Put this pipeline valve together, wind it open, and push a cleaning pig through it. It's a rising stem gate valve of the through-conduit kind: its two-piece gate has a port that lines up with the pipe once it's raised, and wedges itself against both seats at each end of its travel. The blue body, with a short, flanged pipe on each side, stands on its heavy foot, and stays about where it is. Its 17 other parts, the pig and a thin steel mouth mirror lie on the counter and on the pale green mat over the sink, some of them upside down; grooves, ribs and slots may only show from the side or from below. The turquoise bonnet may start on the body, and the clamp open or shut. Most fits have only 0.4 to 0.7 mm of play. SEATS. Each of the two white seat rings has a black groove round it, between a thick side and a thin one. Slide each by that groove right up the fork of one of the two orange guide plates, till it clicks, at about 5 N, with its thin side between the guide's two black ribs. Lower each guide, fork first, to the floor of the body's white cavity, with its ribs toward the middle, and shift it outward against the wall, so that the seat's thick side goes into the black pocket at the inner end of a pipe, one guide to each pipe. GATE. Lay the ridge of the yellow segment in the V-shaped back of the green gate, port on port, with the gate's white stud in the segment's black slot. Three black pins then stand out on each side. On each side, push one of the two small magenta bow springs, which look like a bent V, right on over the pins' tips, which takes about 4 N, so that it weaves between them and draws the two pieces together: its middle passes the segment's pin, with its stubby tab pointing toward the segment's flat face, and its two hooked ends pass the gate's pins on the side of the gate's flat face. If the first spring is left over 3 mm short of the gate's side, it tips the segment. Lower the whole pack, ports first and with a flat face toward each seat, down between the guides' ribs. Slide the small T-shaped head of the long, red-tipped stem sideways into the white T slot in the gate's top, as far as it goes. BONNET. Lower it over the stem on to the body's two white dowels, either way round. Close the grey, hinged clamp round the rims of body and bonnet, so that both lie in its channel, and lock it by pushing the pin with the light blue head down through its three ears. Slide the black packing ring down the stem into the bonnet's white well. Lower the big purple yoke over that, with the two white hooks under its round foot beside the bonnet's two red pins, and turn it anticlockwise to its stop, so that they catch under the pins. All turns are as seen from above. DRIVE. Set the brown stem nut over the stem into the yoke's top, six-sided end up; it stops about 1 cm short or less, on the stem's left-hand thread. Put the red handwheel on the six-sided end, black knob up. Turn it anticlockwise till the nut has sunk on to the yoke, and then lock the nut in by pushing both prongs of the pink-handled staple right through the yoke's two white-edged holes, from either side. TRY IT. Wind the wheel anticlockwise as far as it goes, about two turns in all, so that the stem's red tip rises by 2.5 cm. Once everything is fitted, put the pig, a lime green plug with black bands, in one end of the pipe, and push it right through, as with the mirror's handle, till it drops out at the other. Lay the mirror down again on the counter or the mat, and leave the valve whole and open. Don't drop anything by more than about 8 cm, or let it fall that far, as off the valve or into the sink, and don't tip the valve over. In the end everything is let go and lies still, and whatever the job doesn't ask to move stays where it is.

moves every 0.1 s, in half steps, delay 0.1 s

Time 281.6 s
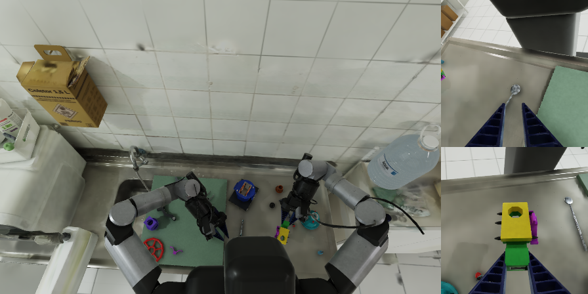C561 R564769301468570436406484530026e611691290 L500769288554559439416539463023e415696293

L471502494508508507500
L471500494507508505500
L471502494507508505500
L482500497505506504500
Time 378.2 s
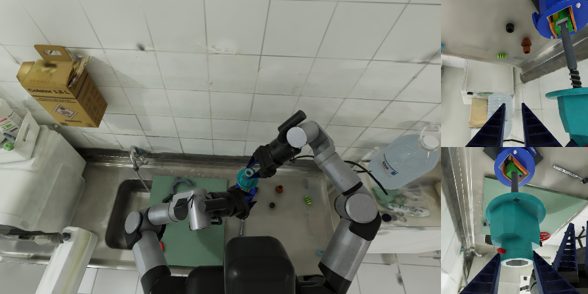C561 R523723343450586490521501402040e593675296 L530734320567570527462501593023e428724296

L509506495
L507504496
L507504496
L509504495500502500500
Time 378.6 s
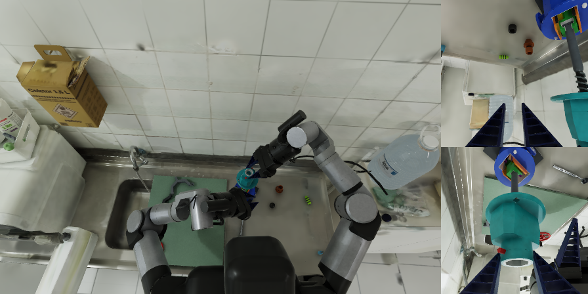C561 R523723343450586490521501402040e593675296 L531735320566570526463501593023e429724296

L509504495
L507502496499502498500
L508502498
L507504496
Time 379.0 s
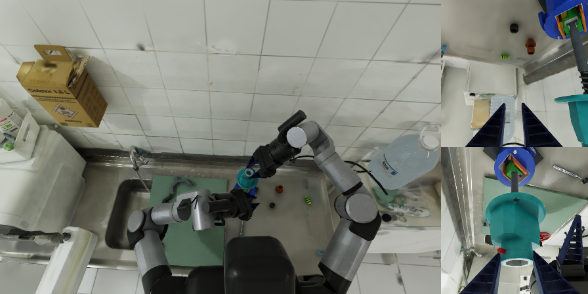C561 R523723343450586490521501402040e593675296 L533735319567570525464501593023e430725296

L507506496498502501500
L509506495
L510504497
L507504496
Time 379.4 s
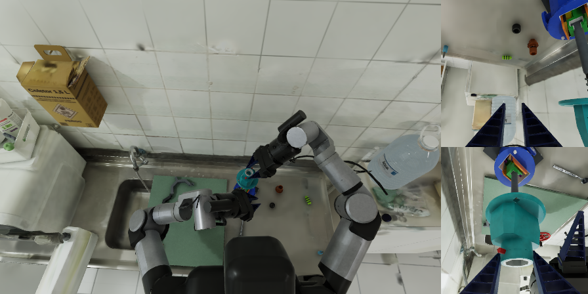C561 R523723343450586490521501402040e593675296 L534736319567570524464502593023e431725296

L503502498
hold
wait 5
R501516502
R502528503
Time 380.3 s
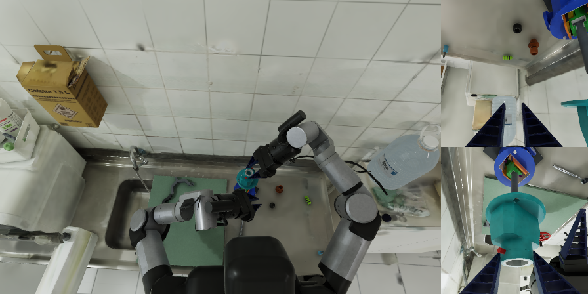C561 R523723343450586490521501402040e594676297 L535737319567570524464502593023e431725297

R504532502
R503522501
R503520501
R501518502
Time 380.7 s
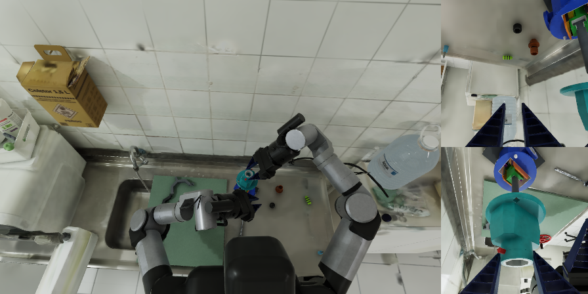C561 R523728344449586490521501402040e595677297 L535737319567570524464502593023e431725297

R503518501
R500516500
R500512500
R500512500
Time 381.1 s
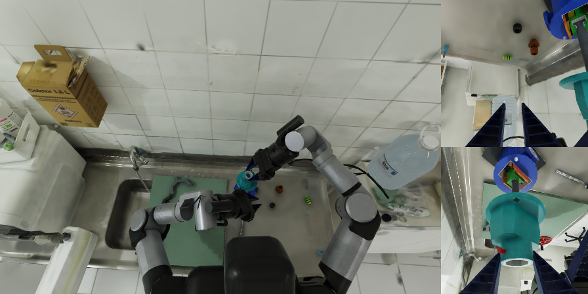C561 R523730344450586490521501402040e595678297 L535737318567570524464502593023e431725297

R501514502
R503514501
R503508501
R503504501
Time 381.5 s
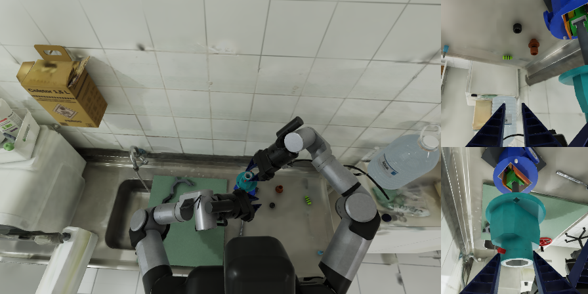C561 R523732344450586490521501402040e596679297 L535737318567570524464502593023e431725297

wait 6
R500504500
R500506500
R499508498
R500506500
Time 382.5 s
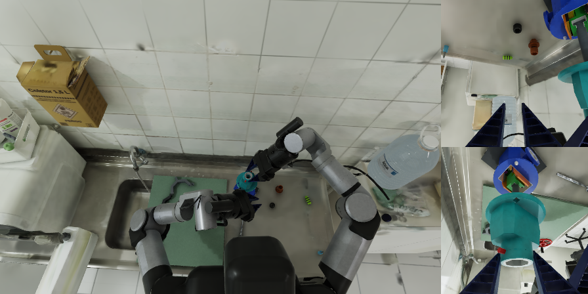C561 R524733344450586490521501402040e596679297 L535737318567570524464502593023e431725297

R500506500
R500508500
R500506500
hold
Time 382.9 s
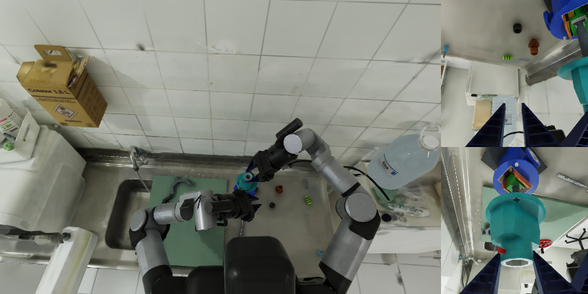C561 R524735344450586490521501402040e596680297 L535737318567570524464502593023e431725297

hold
hold
R500518500
R499536498
R501530495
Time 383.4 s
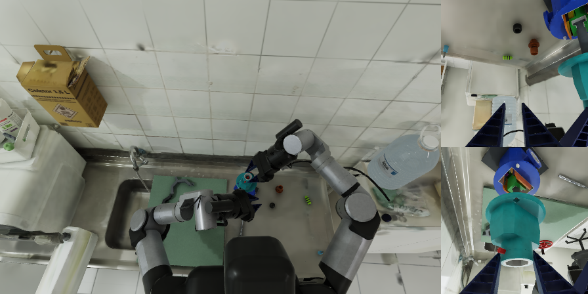C561 R524738344450586490521501402040e597681297 L535737318567570524464502593023e431725297

R501524497
R500524500
R501526497
R500520496
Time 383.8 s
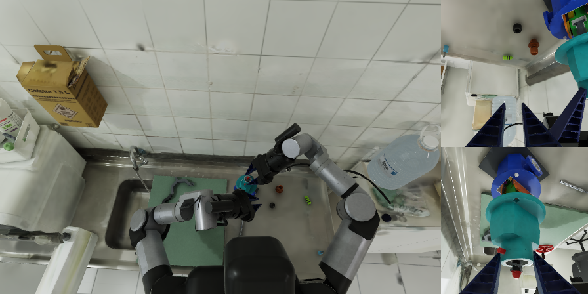C561 R524743343450586490521501402040e598683297 L535737318567570524464502593023e431725297

R499516498
R500514500
R500512500
R499512498
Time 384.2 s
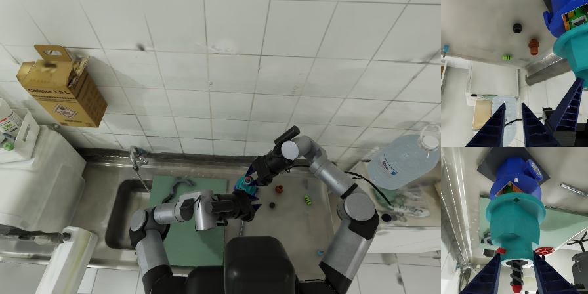C561 R524746343450586490521501402040e598684297 L535737318567570524464502593023e431725297

R498512497
R496512498
R497508499
hold
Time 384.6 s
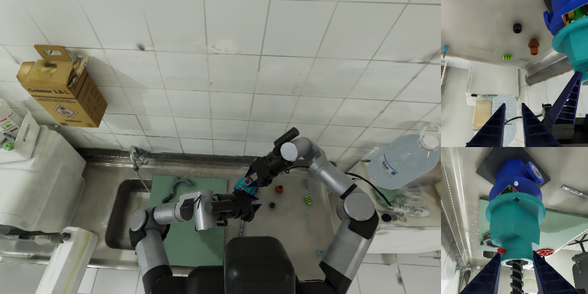C561 R524748343450586490521501402040e598685297 L535737318567570524464502593023e431725297

hold
hold
R500508500
R500518500
R499522498
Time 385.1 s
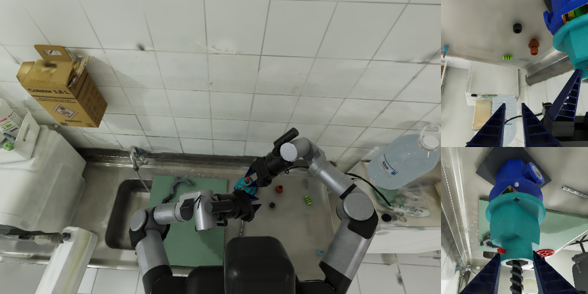C561 R524749344450586490521501402040e598686297 L535737318567570524464502593023e431725297

R498520497
R499514498
R499512498
R499510498
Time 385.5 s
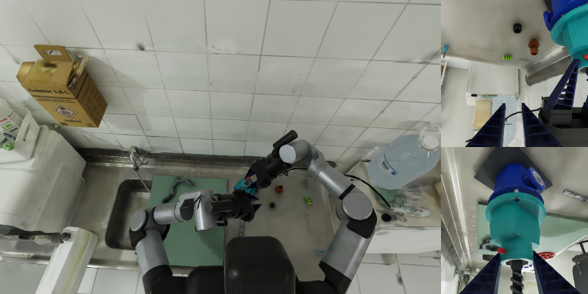C561 R524753343450586490521501402040e598687298 L535737318567570524464502593023e431725297

R499512498
R499510498
R499510498
R499510498
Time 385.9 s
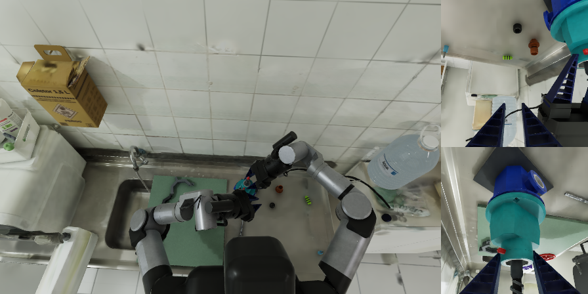C561 R524754343450586490521501402040e598688298 L535737318567570524464502593023e431725297

R499508498
R499504498
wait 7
R500502500499500498514
R500502500499500498512
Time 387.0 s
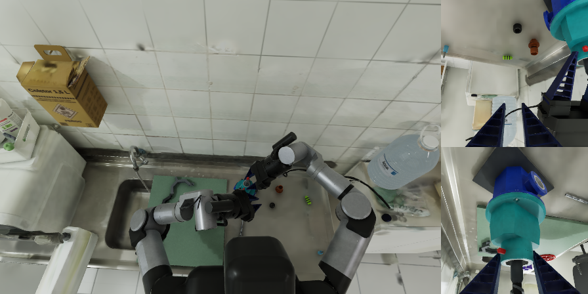C561 R524755343450586490521501402041e598688298 L535737318567570524464502593023e431725297

R500502500500500500510
hold
hold
hold
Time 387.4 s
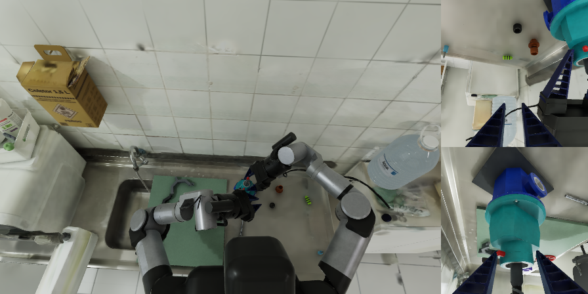C561 R524756343450586490521501402051e598688298 L535737318567570524464502593023e431725297

R500494500 L489504502500502504500
R503490501 L478508501502504511500
R504488502 L469508506503502512500
R505488504 L472506507503502512500
R504488502 L472508507503502512500
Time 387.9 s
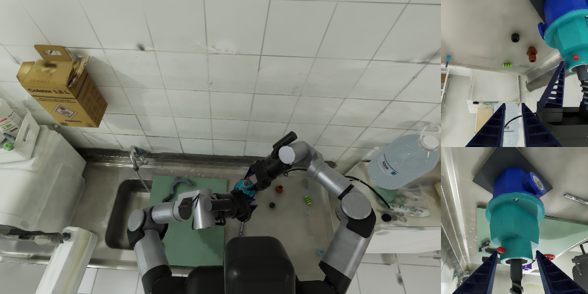C561 R524754343450586490521501402051e598688298 L530739318562575523467499594023e429723297

R504488502 L473506506503500512500
R505488501 L472506504502500511500
R506488503 L472506504502502511500
R506486503 L471506505502502511500
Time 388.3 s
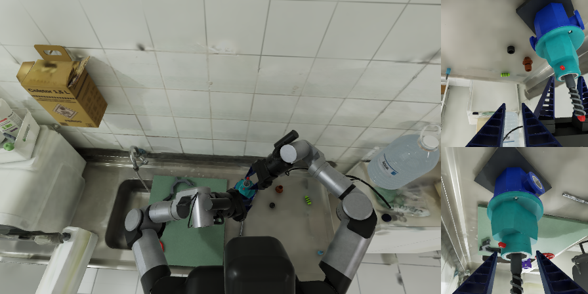C561 R525752344450586490521501402051e599687298 L524741319556580523469495595023e428720297

R506486503 L472504507502500511500
R506486503 L469506506502500511500
R505486501 L471506505502502511500
R505486501 L471506505502502511500
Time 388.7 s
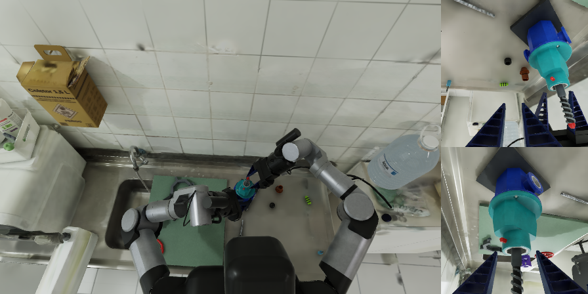C561 R527750344450586490521501402051e599686297 L518743319549584522470492595023e425718297

R504490502 L482502505501500506500
R501494502 L480502505501500506500e482476497
L474504503501500509500e478472494
L469506506502500511500
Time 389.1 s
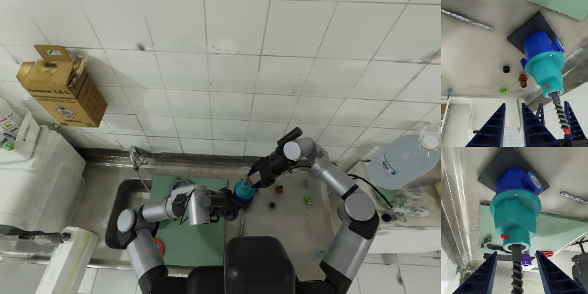C561 R527749344450586490521501402051e599686297 L514744320545586523471490595023e423715296

L471506505501502509500
L471506505501502509500
L471508505501500509500
L470508504501500509500e480474493
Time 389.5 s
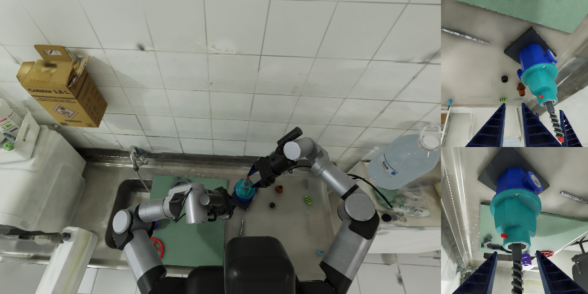C561 R527749344450586490521501402051e599686297 L508745320539589522474488596023e420712295

L472506504500500507500e480472493
L472504504501500509500
L472506504501500509500
L472506504500500507500
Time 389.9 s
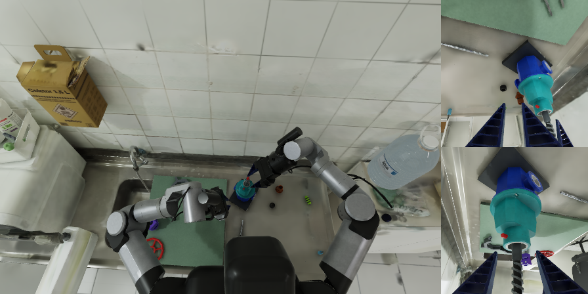C561 R527749344450586490521501402051e599686297 L503747321534591522475486596023e417709293

L470508504498500508500
L470510504498500508500e482476489
L470508504498500508500e482474489
L468506505501500509500
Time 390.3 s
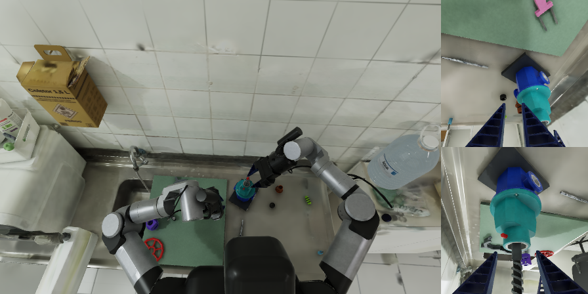C561 R527749344450586490521501402051e599686297 L497749321529593520476486596023e414707292

L472506504501500509500
L473508502500500507500
L471508503500500507500
L470508504498500508500e484480488
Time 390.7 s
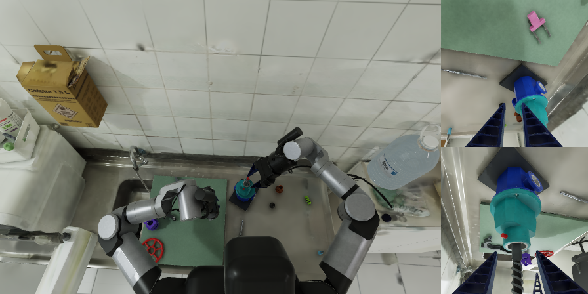C561 R527749344450586490521501402051e599686297 L491750322524595520477485596023e412704290

L471508503498500508500e485476490
L469506506500500507500
L470506504500500507500
L470508504498500508500
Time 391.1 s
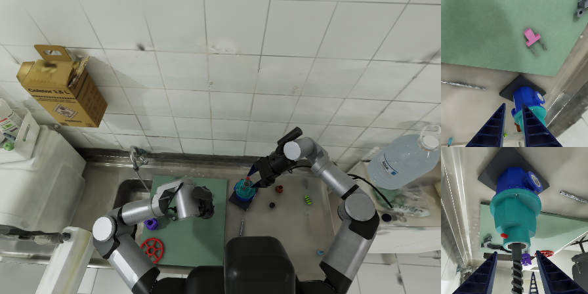C561 R527749344450586490521501402051e599686297 L485752322519596519479485597023e410702289

L473508502499500505500
L473508502499498505500
L471508503498500508500e490482490
L471508503498500508500e490478490
